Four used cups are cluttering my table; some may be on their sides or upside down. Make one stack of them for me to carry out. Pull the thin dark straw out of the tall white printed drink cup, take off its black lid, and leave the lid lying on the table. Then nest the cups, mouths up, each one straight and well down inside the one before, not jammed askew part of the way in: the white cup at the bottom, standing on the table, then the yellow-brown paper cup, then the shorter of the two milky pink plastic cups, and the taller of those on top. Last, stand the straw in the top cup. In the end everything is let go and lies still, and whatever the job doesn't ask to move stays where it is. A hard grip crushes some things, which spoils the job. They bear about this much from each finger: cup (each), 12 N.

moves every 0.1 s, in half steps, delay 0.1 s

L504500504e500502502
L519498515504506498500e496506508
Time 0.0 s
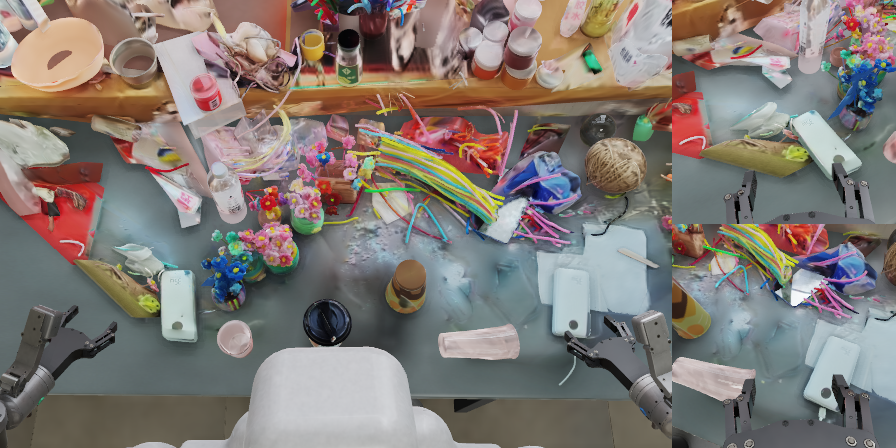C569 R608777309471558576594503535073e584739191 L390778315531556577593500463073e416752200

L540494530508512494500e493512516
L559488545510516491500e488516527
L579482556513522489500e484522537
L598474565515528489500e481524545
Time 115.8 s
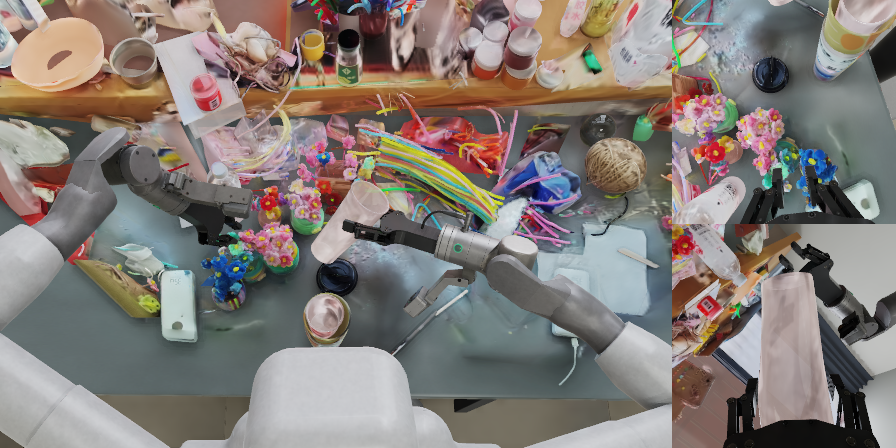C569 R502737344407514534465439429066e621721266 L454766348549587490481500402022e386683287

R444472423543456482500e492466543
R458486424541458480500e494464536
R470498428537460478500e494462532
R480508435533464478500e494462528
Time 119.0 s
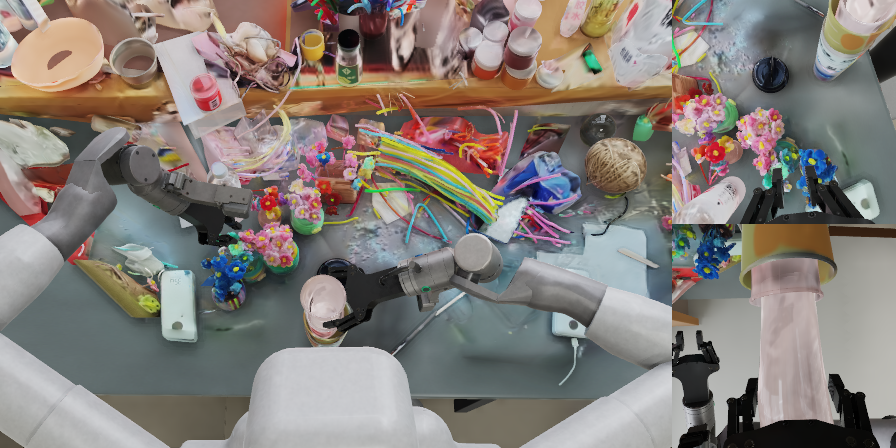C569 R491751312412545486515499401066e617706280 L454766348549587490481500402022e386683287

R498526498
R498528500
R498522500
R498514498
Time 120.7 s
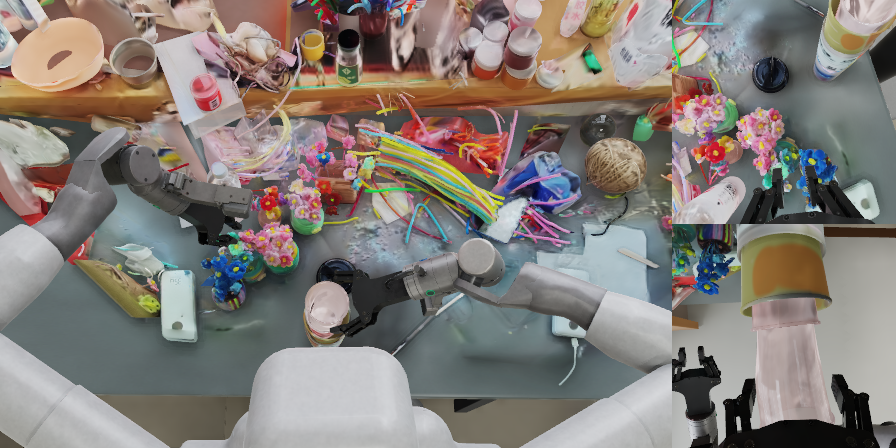C569 R494757312412545485515498401072e618708278 L454766348549587490481500402022e386683287

R522482507
R522482507
R522482507
R522482507
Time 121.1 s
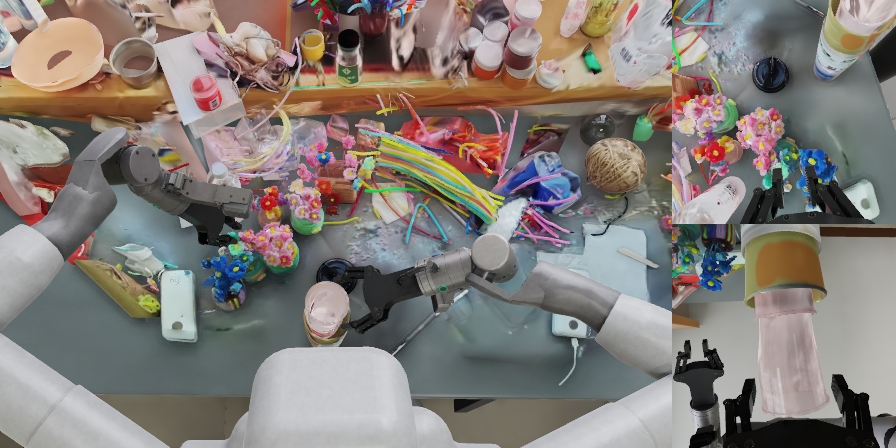C569 R499754313412545485515498401072e620706275 L454766348549587490481500402022e386683287

R522482507
R514488505
R504494504
R502496502
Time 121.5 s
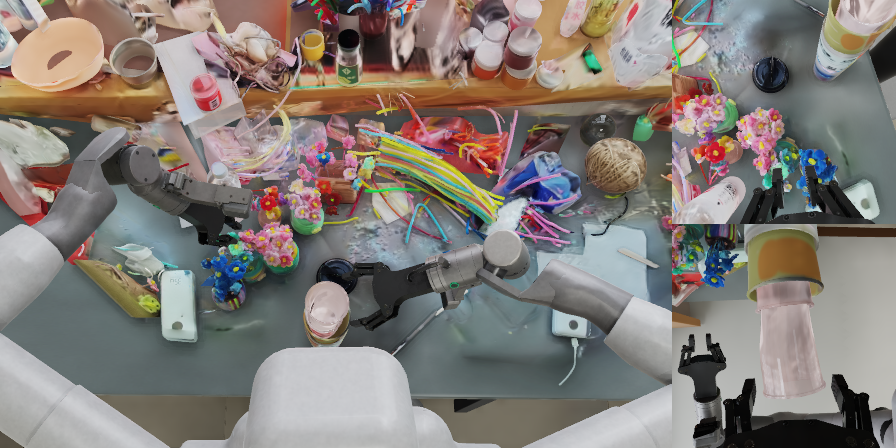C569 R502751314412545485515498401072e621705273 L454766348549587490481500402022e386683287

R502496502
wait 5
R502504500496504502500e502500494
R508512502484520509500e510500473
R520528507467542514500e519498449
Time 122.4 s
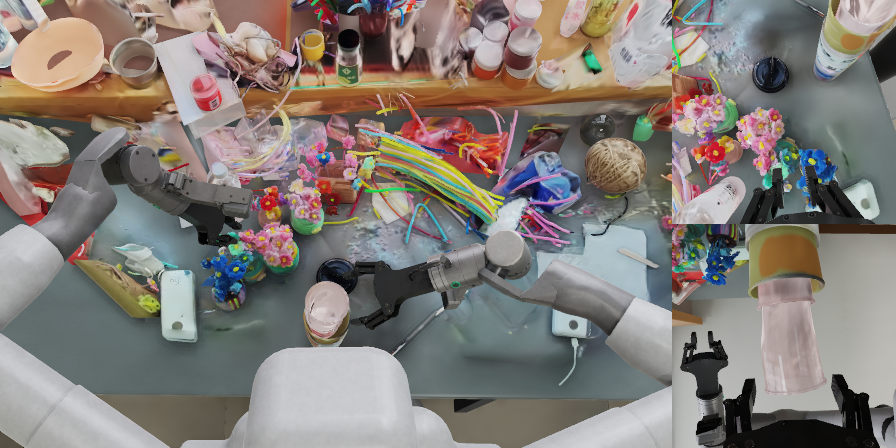C569 R502751314410542488512496401072e622704270 L454766348549587490481500402022e386683287

R539548508451562513500e524494427
R561568511441574511500e523490413
R580586505436580508500e519484407
R596602495436582502500e513478409
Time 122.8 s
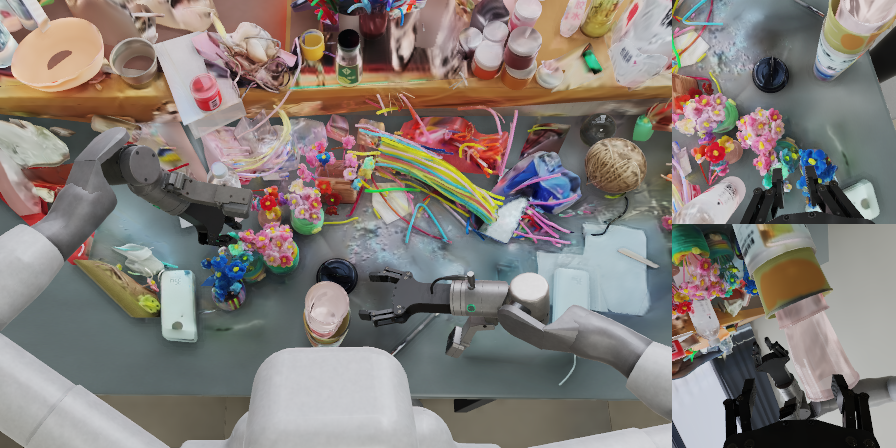C569 R512760318408534519468461413072e626703256 L454766348549587490481500402022e386683287

R597602476440574497500e505474420
R582590465448558497500e500476438
R552558469468536498500e500484462
R521522487488514499500e499494482
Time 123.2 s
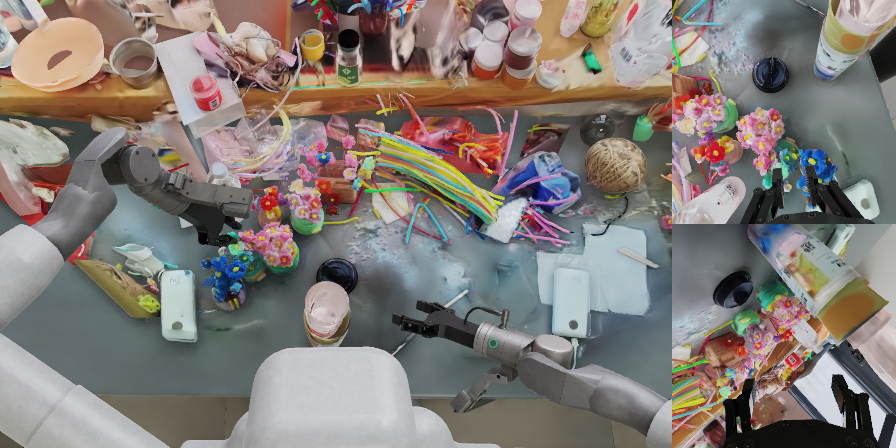C569 R529778315424547544436436458072e627698242 L454766348549587490481500402022e386683287

R504504498
hold
hold
hold
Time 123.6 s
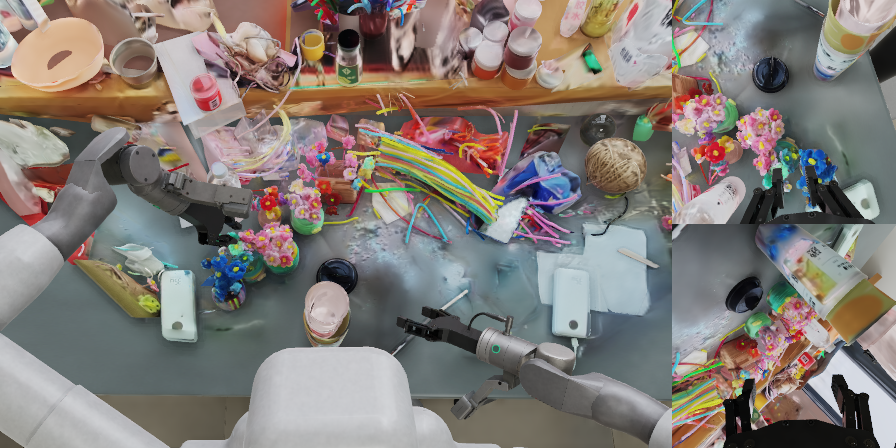C569 R531779314426549546434435462072e627698240 L454766348549587490481500402022e386683287

hold
R500504504500502500500e500502504
R503508520498508500500e501506514
R504516540494516498500e502514530
R505526556490524499500e501522546
R506536566488530499500e497528560
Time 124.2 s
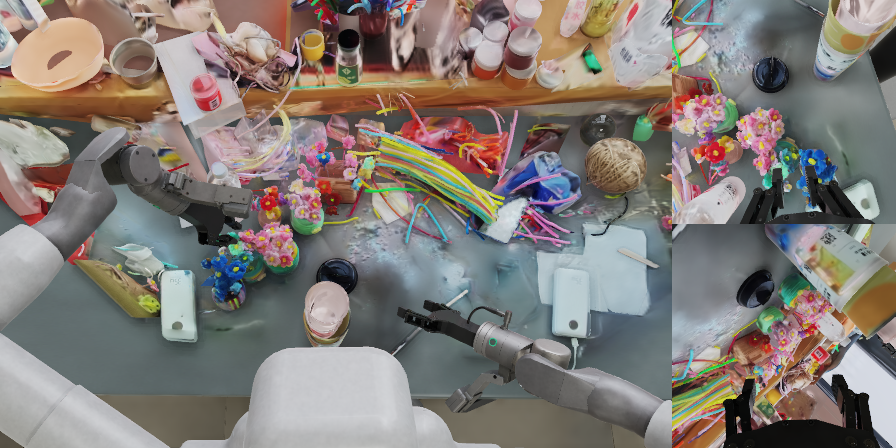C569 R532782320431551551430434471072e627700245 L454766348549587490481500402022e386683287

R508548570484534495500e492532571
R510558566478536493500e486534579
R507568556471538492500e481536585
R508578540465540488500e473536590
